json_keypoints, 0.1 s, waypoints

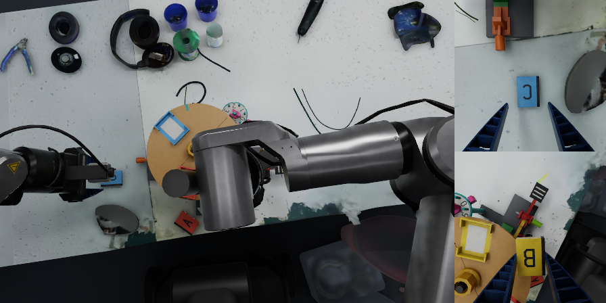R 291 -92 184, 7 -14 -99, -89 -45 1, 39. L 345 263 52, -1 -33 -94, -100 5 -1, 57. Camera 241 -57 859, 17 -2 -99, -11 -99 0
{"right": {"points": [282.7, -74.6, 302.8, 317.0, -78.6, 184.2, 264.4, -105.3, 184.5]}, "left": {"points": [347.0, 302.1, 165.1, 306.9, 264.7, 51.6, 384.1, 260.6, 52.0]}}

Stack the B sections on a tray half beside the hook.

{"right": {"points": [356.0, -55.1, 299.2, 383.9, -67.3, 180.7, 338.1, -79.9, 180.7]}, "left": {"points": [348.2, 301.5, 165.3, 307.7, 265.0, 51.8, 384.4, 260.7, 51.7]}}
